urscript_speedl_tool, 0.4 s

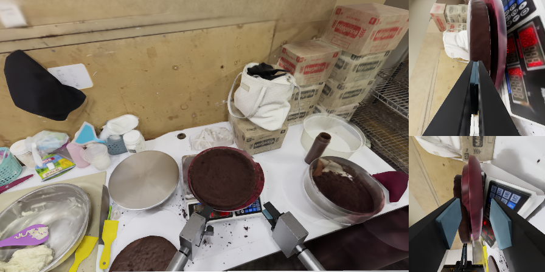R 234 720 337, -44 9 89, 4 100 -8, 36. L 7 685 318, 47 9 88, -4 100 -8, 0. Base. Camera 837, -1 70 72, 100 1 0

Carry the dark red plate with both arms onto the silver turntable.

speedl(in_tool([0.012, -0.002, 0.001, 0.01, 0.00, 0.00]), a=5) # right
rq_move(143) # right
speedl(in_tool([0.000, 0.000, 0.000, 0.00, 0.00, 0.00]), a=5) # left
rq_move(255) # left
set_base([0.000, 0.000, 0.000])
